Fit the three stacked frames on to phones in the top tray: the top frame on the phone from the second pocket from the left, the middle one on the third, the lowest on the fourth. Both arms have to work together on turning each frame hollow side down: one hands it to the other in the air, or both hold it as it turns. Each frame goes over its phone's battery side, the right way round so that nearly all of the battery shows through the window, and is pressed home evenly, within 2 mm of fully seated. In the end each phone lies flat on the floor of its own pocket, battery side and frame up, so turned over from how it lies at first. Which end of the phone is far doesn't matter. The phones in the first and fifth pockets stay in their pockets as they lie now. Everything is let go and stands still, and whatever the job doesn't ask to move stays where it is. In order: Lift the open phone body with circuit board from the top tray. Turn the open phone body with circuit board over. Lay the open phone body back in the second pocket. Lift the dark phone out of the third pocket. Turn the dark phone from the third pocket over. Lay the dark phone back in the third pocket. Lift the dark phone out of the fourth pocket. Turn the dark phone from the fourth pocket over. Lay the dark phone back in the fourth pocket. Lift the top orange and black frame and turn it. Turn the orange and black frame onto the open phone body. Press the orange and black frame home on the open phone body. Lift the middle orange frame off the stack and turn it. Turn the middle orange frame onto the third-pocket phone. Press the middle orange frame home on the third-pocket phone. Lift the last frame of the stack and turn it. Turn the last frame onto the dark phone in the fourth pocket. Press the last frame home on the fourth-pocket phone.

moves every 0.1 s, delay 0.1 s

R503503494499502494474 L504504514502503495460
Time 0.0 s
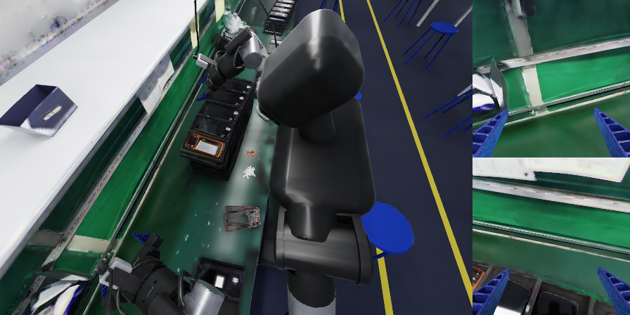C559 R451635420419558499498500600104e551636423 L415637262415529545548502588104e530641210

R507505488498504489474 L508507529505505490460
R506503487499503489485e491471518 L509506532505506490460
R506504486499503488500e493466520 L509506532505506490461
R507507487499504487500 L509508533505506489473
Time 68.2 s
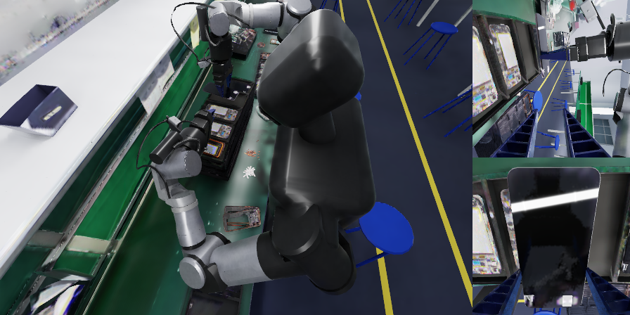C559 R481642427495600494535508593074e544573434 L475623377522526594520404522032e476637258

R482483472496497505490
R482483471497497504490
R482483471497497504490
R482483471497497505490
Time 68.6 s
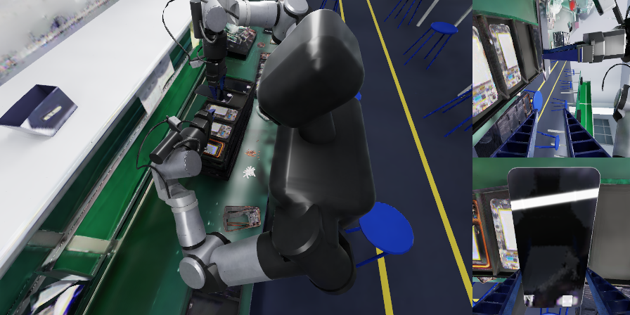C559 R475636415490599488531514594074e540573433 L475623377522526594520404522032e476637258

R482483472497497505490
R481483471496496505490
R481483471496497505490 L489498500
R481483471496498505490 L478496501
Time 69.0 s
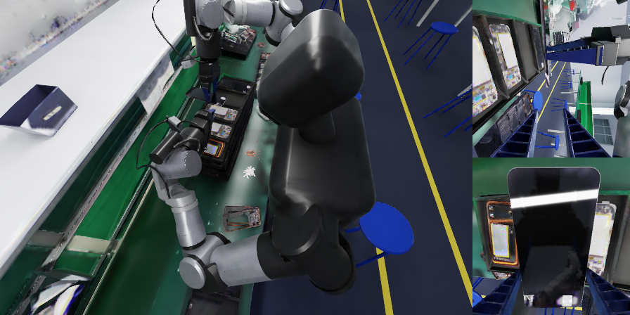C559 R468630403486597482526521594074e535572431 L475623377522526594520404522032e475636258

R482483471496497505490 L472494502
R488489484498498504490 L483496501
R495495495 L497501511
R498498500 L504505519
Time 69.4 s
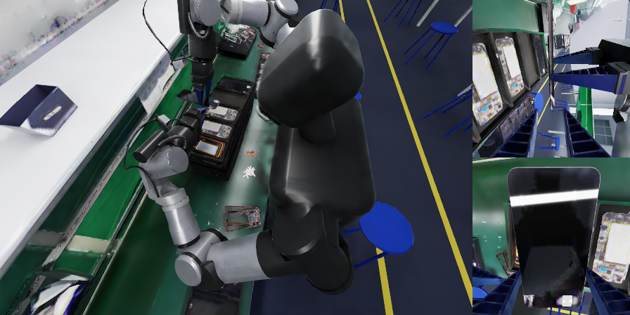C559 R463626395482596478522526594074e531572430 L467622378521526594520405522032e473634260

R498498500 L506505520
R498498500 L504504516
R498498500 L503502512
R499498500 L502502510
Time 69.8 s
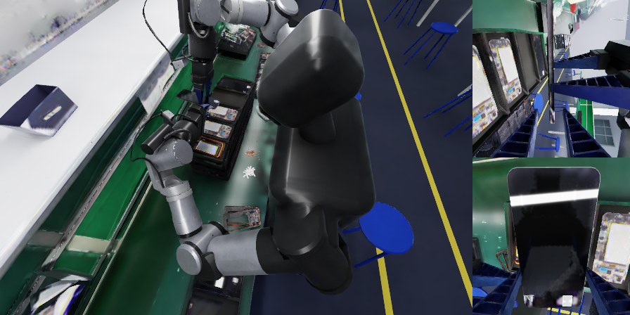C559 R463626395481596478522526594074e531571430 L469624384522526594520405522032e474634265

L501502509
L502502508
L501501507
L501500506
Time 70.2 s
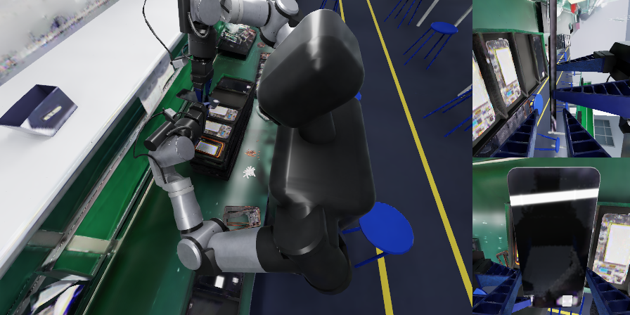C559 R463625395481596478522526594074e531571430 L469625387522526594520405522032e474634268

L501501506e497495501
L502501507e496495500
L500502504
L500500502500500499468
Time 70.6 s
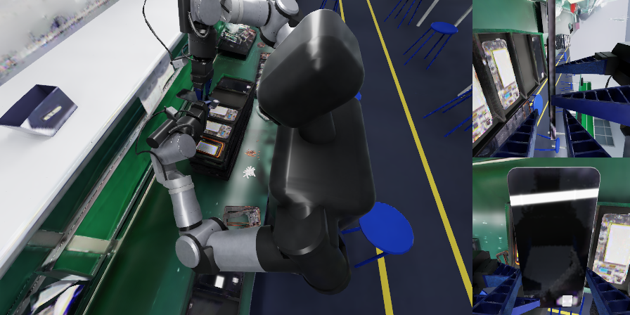C559 R463625395481596478522526594074e531571430 L470625390522526594520405522032e473633268

L500499501501500499468
L500499500501500500482
L500501500500500500494
L500501500500500500494
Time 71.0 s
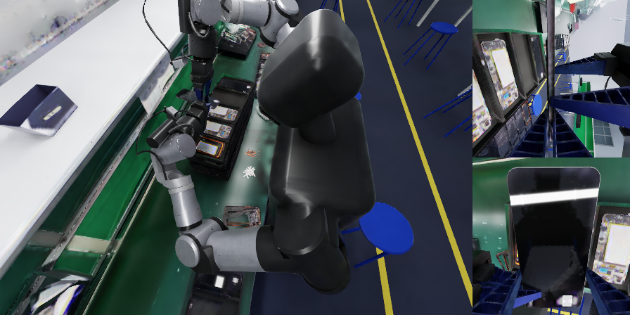C559 R463625395481596478521526594074e531571430 L470625390522526594520404522008e473633268

L500500500500500500494
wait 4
R500500500500500500519
R500500500500500500519
R500500500500500500516
hold
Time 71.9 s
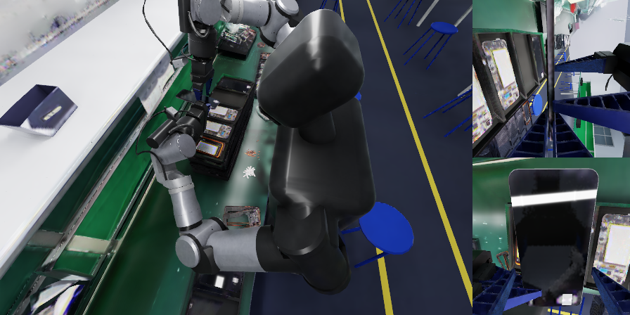C559 R463625395481596478522526594090e531571430 L470625390522526594520404522008e473633268

hold
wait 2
R503486503
R506472506
R505463508
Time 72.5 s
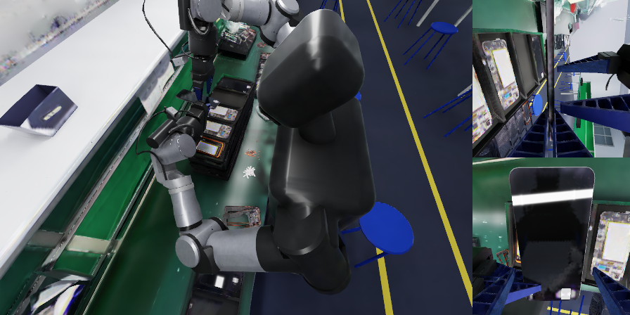C559 R464622395481596478522526594091e531571429 L470625390522526594520404522008e473633268

R503477505
R510493498 L500500500495494479494
R521502494 L500500500490489458494
R525503494 L500500500489487451494
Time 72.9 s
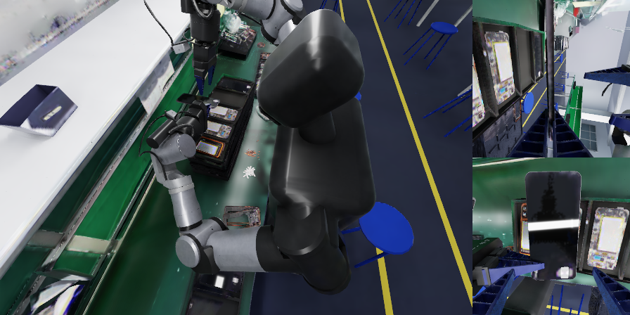C559 R467614396480596478522526594091e534568429 L470625390522526594497404528008e473633268

R525503494 L499500500489486451494
R523503494 L500500500490488456494e501502495
R520503495 L500499500492490464494e500500495
R516503496 L500501499493492471494
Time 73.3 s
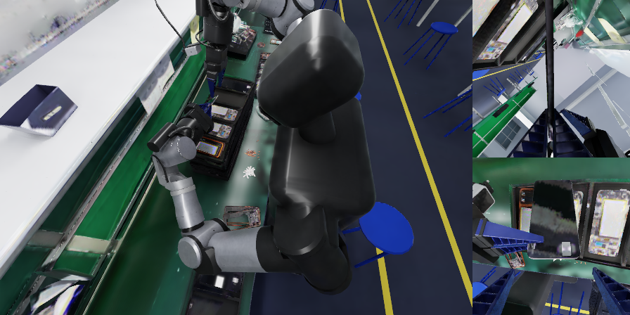C559 R477615394480596478522526594091e542567431 L470625390522526594432435534007e474634268

R509502498 L500500500497495485494
R507502498 L500501500497496488494
R508502498 L500500499497496484494
R508501498 L500501499497496485494
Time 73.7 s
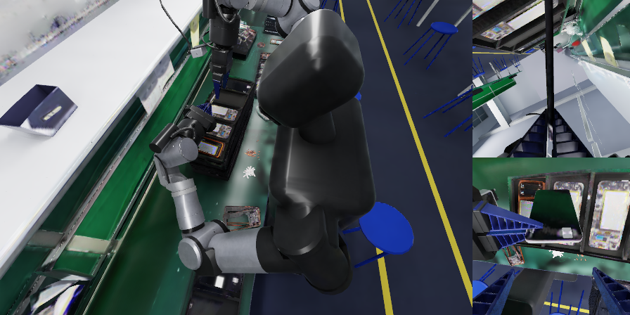C559 R481615393480596478521526594091e546567432 L470625390522526594415458531007e474635267

R507501498 L500500500497496488494
R506501499 L500499500498497489494e497497496
R506501499 L500500500498497489494
R506501498 L499501500497497489494
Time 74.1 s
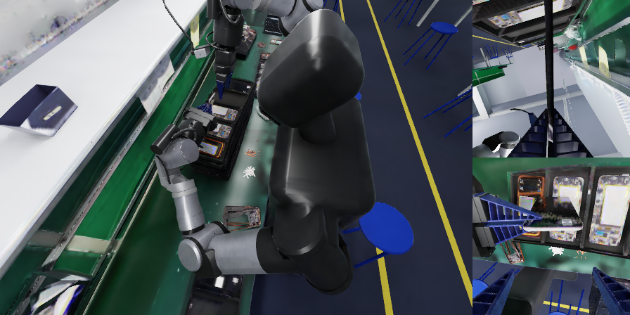C559 R484615392480596478521526594091e549567432 L470625390522526594407477528007e474635266

R505501498 L500500500498498492494
R502501500 L500499499494493475494
L500500499490488457494
L501500500489487452494
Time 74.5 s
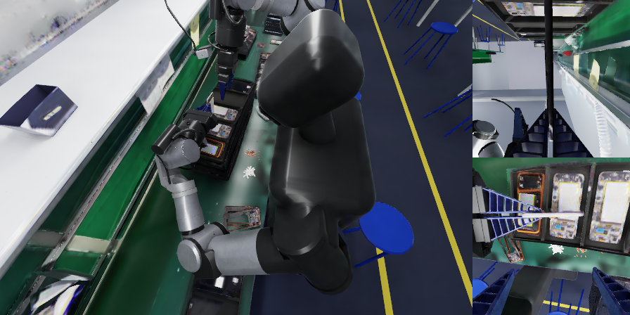C559 R485616392480596478521526594091e550567432 L470625390522526594402510520007e474635266

L501501500489487452494
L501500500489487452494
L501499500489487452494
L501499500489487452494
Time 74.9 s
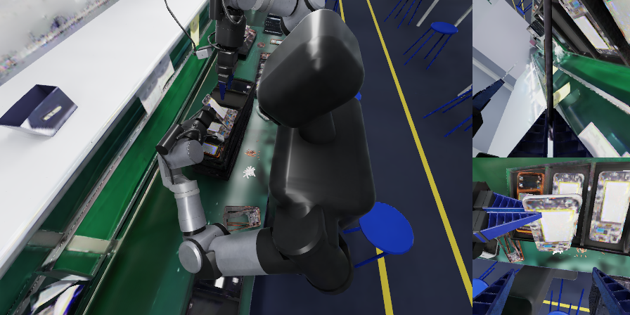C559 R485616392481596478522526594091e550567432 L470625390522526594434575495007e475636265

L501499499489487452494
L501499499494493474494
L500499500499498495494
hold
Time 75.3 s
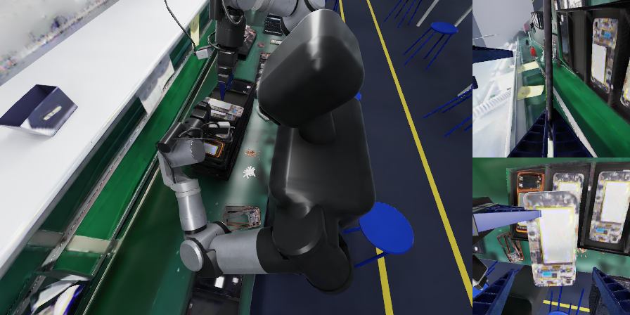C559 R485616392481596478522526594091e550567432 L470625390522526594480595478007e475636266

hold
hold
hold
R498511497
R497519496500499500500
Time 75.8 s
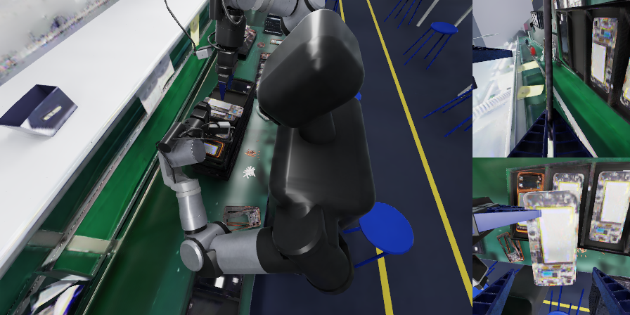C559 R485616392480596478521526594091e550567432 L470625390522526594480595478007e475636266

R499522496500498498500
R499518497
R499515497499498499500
R500509498
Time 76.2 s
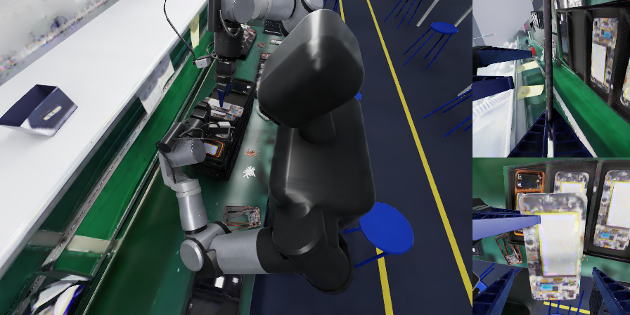C559 R483623390481595477520527594091e549568433 L470625390522526594480595478007e475636266

R500507499
R499507499
R500508499
R500508498
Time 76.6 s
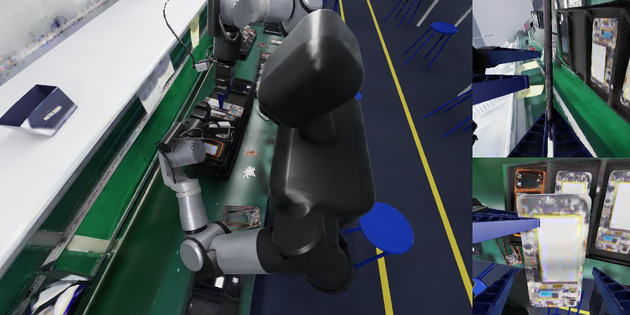C559 R483626390481595476519527594091e549568433 L470625390522526594480595478007e475636266

R500508498
R500508498
R500506499
R501504499500500500460
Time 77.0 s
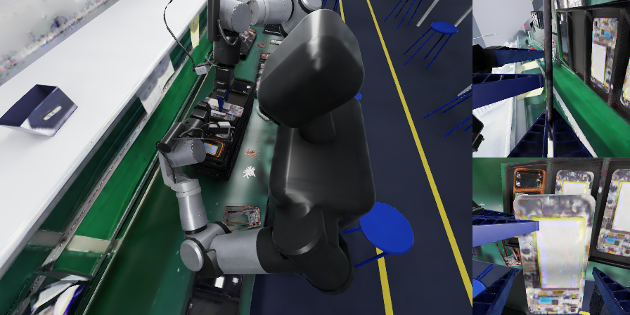C559 R482628389481595476519527594091e549569433 L470625390522526594480595478007e475636266

R501502499500500500460
R501502500501501499460
R501501499500500499460
R501500499500500500460
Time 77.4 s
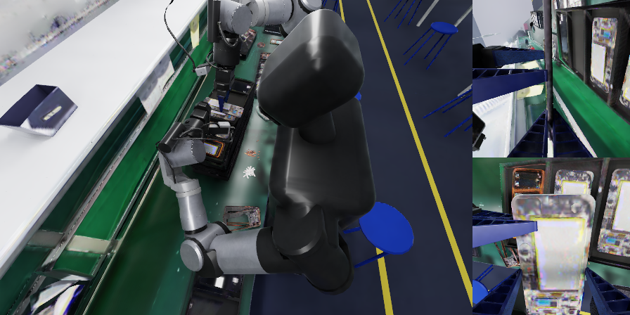C559 R482629389481595477519527594074e549569433 L470625390522526594480595478008e476636266

R501500500500500500460
hold
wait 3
L500499500500500500526
L500500500500500500526
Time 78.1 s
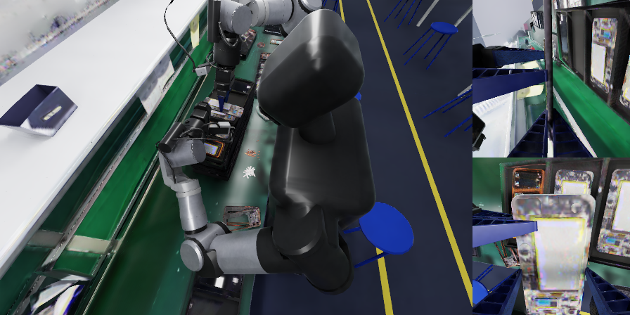C559 R483629389481595477519527594074e549569433 L470625390522526594480596478010e476636266

L500500500500500500519
hold
hold
hold
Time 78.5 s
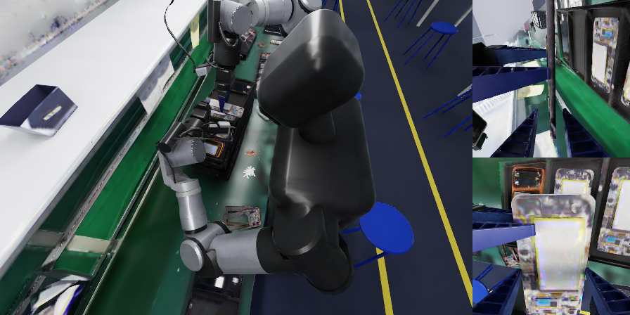C559 R483629389481595477519527594074e549569433 L470625390522526594480596478032e475636265

hold
L496497485
L493493471
L490491465
L495494477
R501506514502501498490 L497502482498503505540e502502491
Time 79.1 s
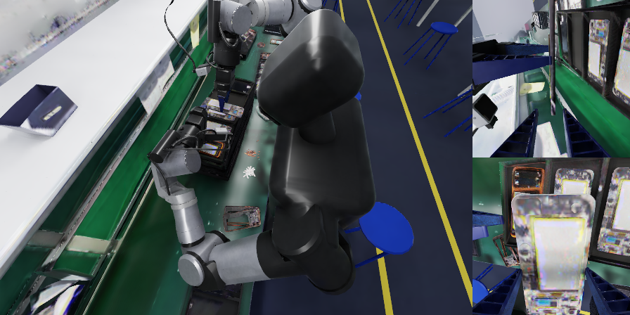C559 R483629389481595477519527594074e549569433 L468622380522526594481596478032e475636259

R501513528504501497490 L499508481497506509540e500500492
R503516534504502496490 L496508478497505510540
R502510520502502497490 L496506486498503506532
R502510520502502497490 L498505487498504507520
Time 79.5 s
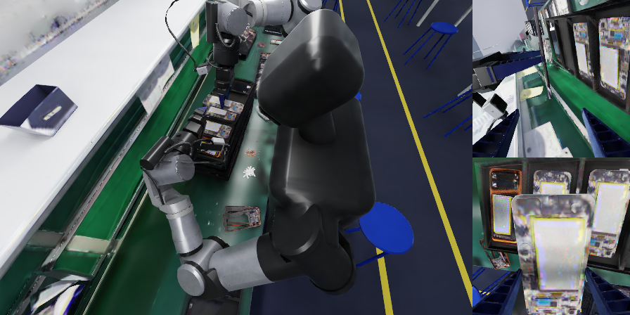C559 R483633398484597481521522595074e550570433 L467624373525531592469592477083e475635254

R502513528503502496490 L498508482497505510508
R504516535504503495490 L497508478496505511500
R502510520502501497490 L499505487498503506500
R502510520502501497490 L498505487498504506500
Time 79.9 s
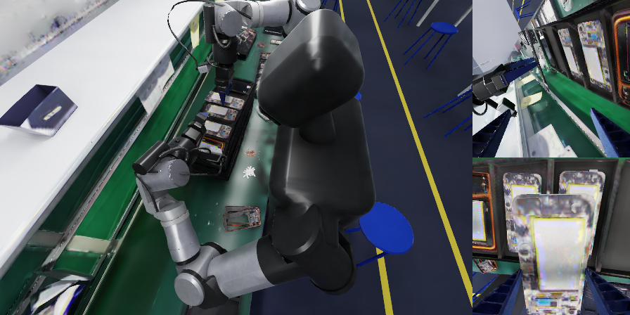C559 R484637409488598486524517596074e550570434 L467626366527538589456587476096e474633250

R502513528503502497490 L498508481497506509500
R504516534504503496490 L495508478496505511500
R503510520502501497490 L498505487498503507500
R502510520502501497490 L499505487498504507500
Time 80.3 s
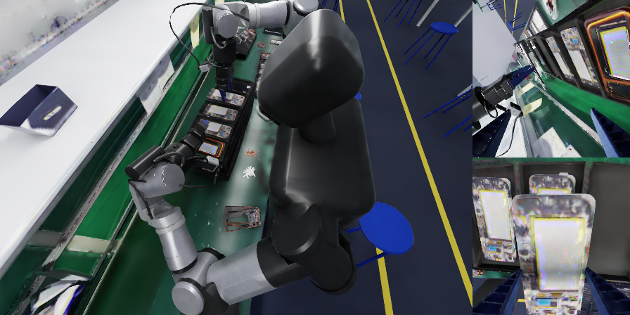C559 R484642419492599491527511596074e549572434 L466629359528544585444580477096e474632246

R502513527504502496490 L499508481497506509500
R504516534504503495490 L497508478497506511500
R503510519502501497490 L498505487498503506500
R503511520503502497490 L498505487498503506500
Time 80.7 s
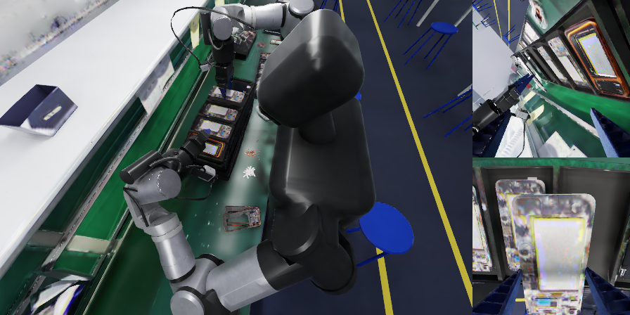C559 R485646430496600495529506596074e547573434 L465631353528550582433571479096e474630243

R503515527504501496490 L498507481497505509500
R505519533504502495490 L497508477496506511500
R503524523502502497490 L498510473496507513500
R502529513 L497512469495509516500
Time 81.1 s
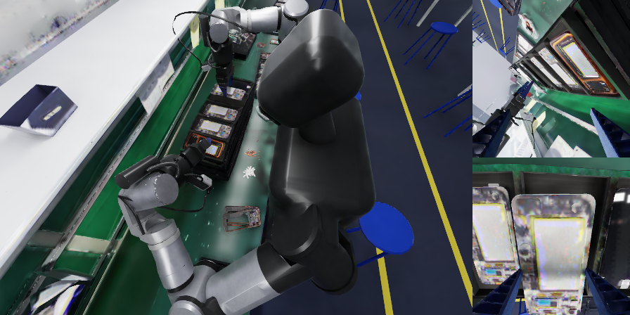C559 R485652440500600500531500595074e544575435 L465634345527557577423561482096e474628238

R503526505 L497514468495509516500
R503520502 L498513469495509516500
R502515500 L500515470495509516500
R502514500 L500516472495509517500
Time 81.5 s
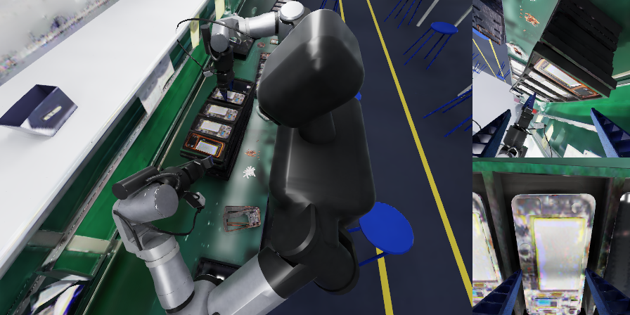C559 R486661442501600500532499595074e544578435 L464640333522568570409540491096e476625231

R502510501e499508502 L501519473494509516500
R502506500e500507501 L502519475494510515500
R500502499 L504520477494513513500
R500502499 L505520479493515510500
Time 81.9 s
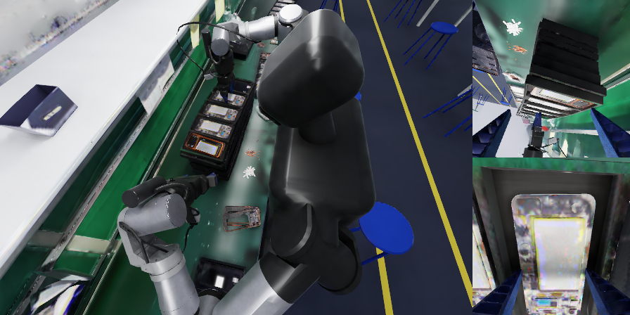C559 R486664443501600501531499595074e543580435 L465647322516577562402517503096e479624225

R500502499500500499514 L505522480493515509500
R500502499 L505523482493515509500
L507524483492515509500
R501502499500500500496 L508525484492515509500
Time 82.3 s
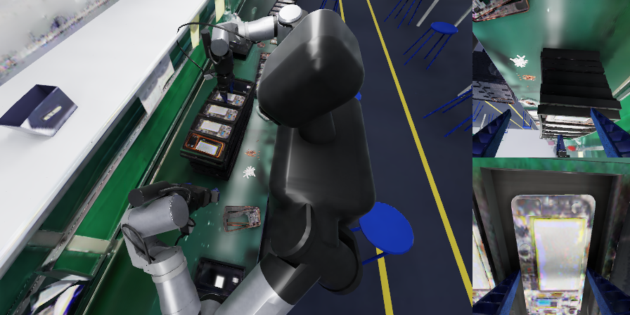C559 R486664443502600501532499595078e543580435 L467656315517585550403504524096e480623223

R501493499 L509525485492516509500
R500484499 L510526485492516509500
R499479500500500500519 L511526486493516509500e499493495
R498479500500500501519 L511527486493516509500e499492495
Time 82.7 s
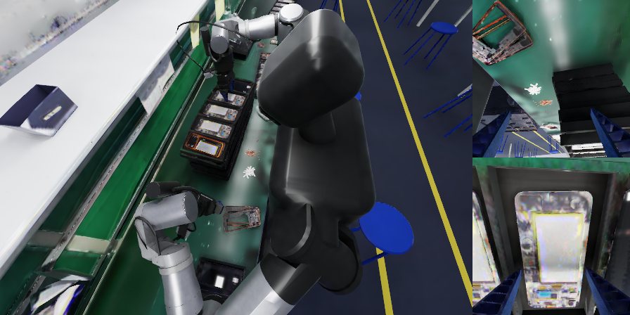C559 R486661442502600501531499595079e543579435 L471666309515592537411495546096e480623223

R499488500500500501511 L510526487492516509500
R499496500 L511524488492516509500
L512523489493516509500
L514522490493516508500
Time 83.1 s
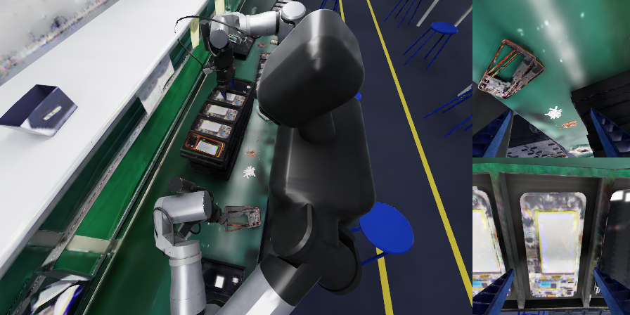C559 R486657442501600501532499595094e544578435 L474677304509597525425490566096e480622223

L517524490493517507500e497498503
L518525490493518506500e497498503
L520526490493518504500
L523525491494518503500
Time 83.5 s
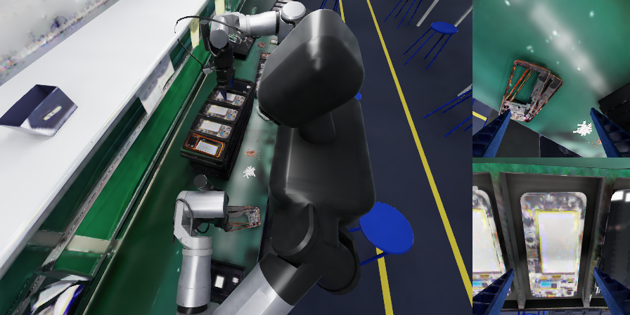C559 R486657442501600501532499595094e544578435 L481687300503599514445490583096e479623224

L515515494497511501500
L514512495497510501500
L514513496496511502500e494499509
L517513496496511501500e492498510
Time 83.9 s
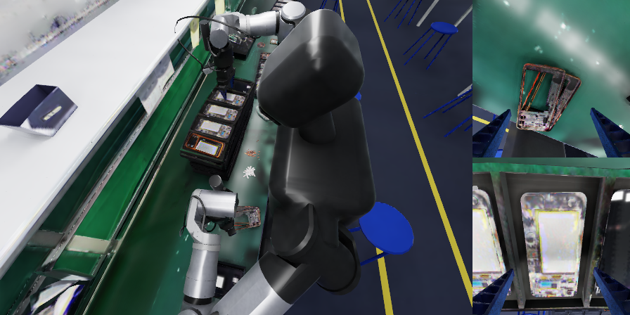C559 R486657442501600501532499595094e544578435 L487693297503600508461494592096e479626226

L508507498498507501500
L508506498498506501500
L507507498498506502500
L508507498498506501500
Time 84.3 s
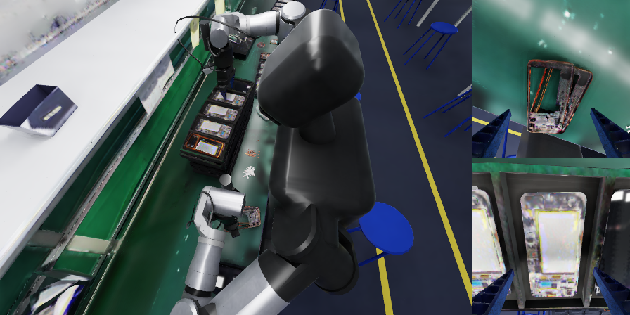C559 R486657442501600501532499595094e544578435 L491697296501600504471496596096e478626229

L506506498498505501500e493495506
L505505498498504501500e492492506
L503504498498504501500
L504504498499503501500
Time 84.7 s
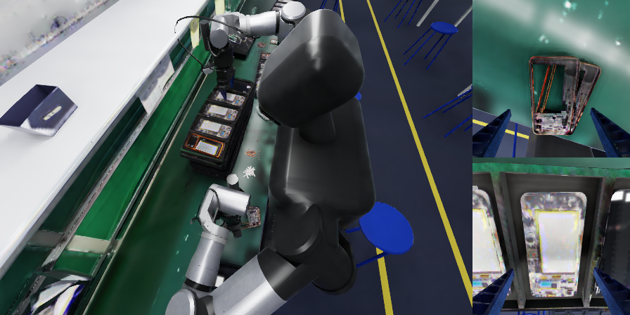C559 R486657442501600501532499595094e544578435 L494699296501600502477499597096e476625232

L504504498499503501500
L504503498499503500500
L502502499e496495503
Le496495502
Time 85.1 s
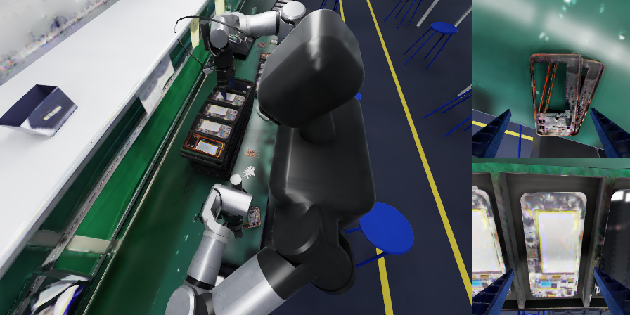C559 R486657442501600501532499595094e544578435 L495700296500600501481499598096e476626233

L499500499
hold
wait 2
L500512501
L502521504
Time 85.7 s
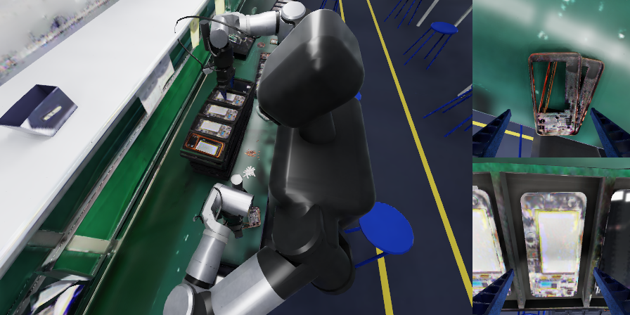C559 R486657442501600501532499595094e544578435 L495701296500600501481499598096e475625233

L505521505
L503517504
L502514503
L503512502
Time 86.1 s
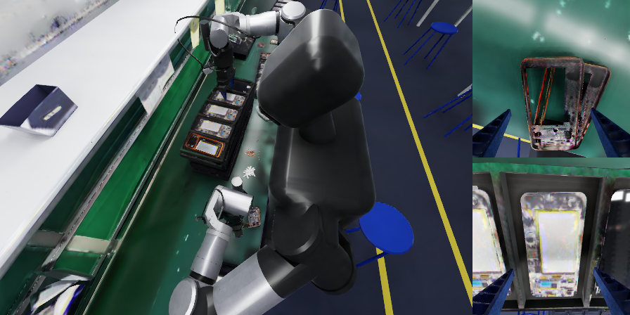C559 R486657442501600501532499595094e544578435 L496709297500600500481500598096e477629235

L502510502
L502506502
L501505501
L501507501
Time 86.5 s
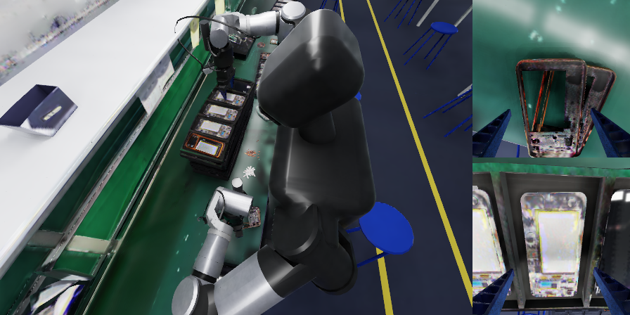C559 R486657442501600501532499595094e544578435 L496712297500600500481500598096e477631235

L501508501
L502507501
L501505501
L501503501
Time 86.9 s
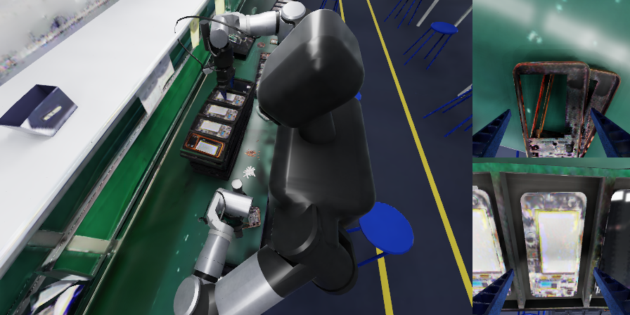C559 R486657442501600501532499595094e544578435 L496715297500600500481500598096e478632235

L501501501
L501500501
L501500502
hold
hold
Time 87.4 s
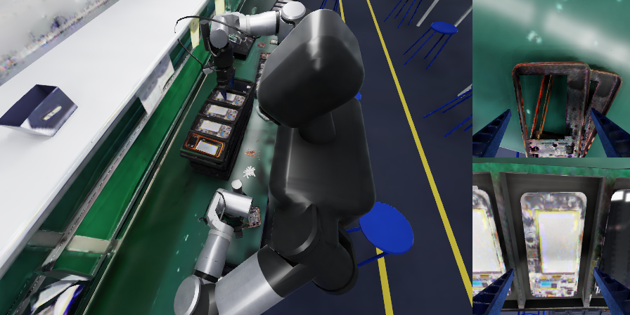C559 R486657442501600501532499595094e544578435 L496715298500600500481500598096e478632235

hold
hold
L500500500499501500460
L500500500499501500460
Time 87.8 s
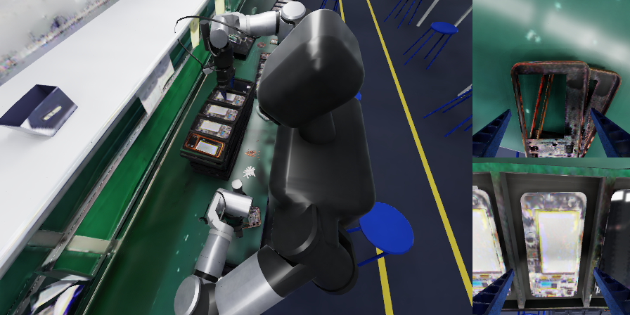C559 R486657442501600501532499595094e544578435 L496715298500600500481500598090e478632235

L500500499500500500460
L500500499500500500460
L500500500500500500460
L500500500500500500460
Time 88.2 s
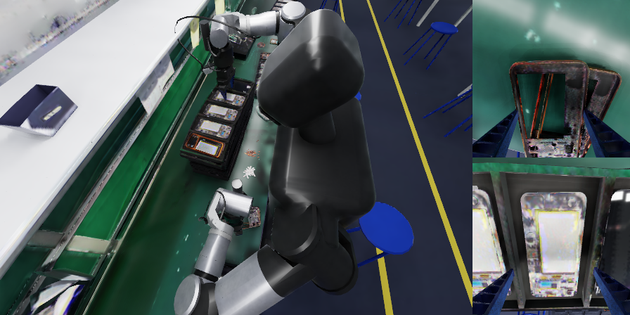C559 R486657442501600501532499595094e544578435 L496715298500600500482500598078e478632236

L500485500
L500470500
L489465501
L482467499
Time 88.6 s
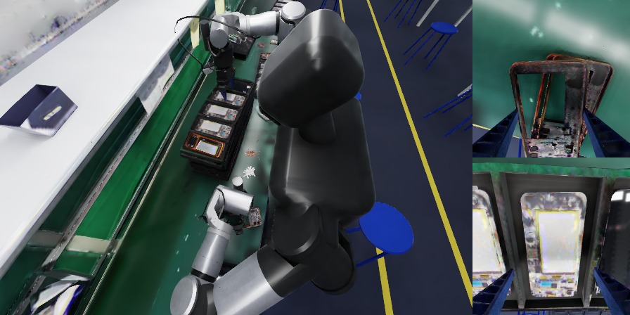C559 R486657442501600501532499595094e544578435 L497708297501600500482501598078e476629235

L477469498
R496487486496500501500 L471469502507502500490
R492474472492499502500 L464469505513504499490
R488475467490499504500 L463473506514503500490
